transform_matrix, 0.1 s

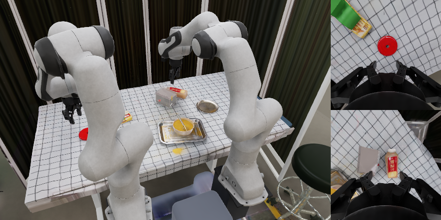R 680 -187 138, 1 1 -100, 75 -66 0, 85. L 514 424 106, -1 -1 -100, -86 52 1, 63. Camera -533 262 889, 75 -24 -61, -30 -95 0
right matrix: 0.664 0.748 0.012 0.680 0.747 -0.664 0.011 -0.187 0.016 0.002 -1.000 0.138; gripper: 0.085
left matrix: -0.516 -0.856 -0.012 0.514 -0.856 0.516 -0.010 0.424 0.015 0.005 -1.000 0.106; gripper: 0.063

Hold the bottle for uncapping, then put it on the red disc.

right matrix: 0.652 0.758 0.005 0.701 0.758 -0.652 -0.007 -0.201 -0.002 0.008 -1.000 0.127
left matrix: -0.530 -0.848 -0.005 0.515 -0.848 0.530 -0.001 0.435 0.003 0.004 -1.000 0.104
